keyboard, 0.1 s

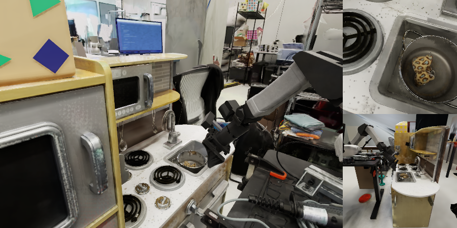R 175 439 620, -57 78 24, 36 -3 93, 70. Camera 562, 1 38 93, 100 -3 0

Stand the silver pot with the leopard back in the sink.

> x1
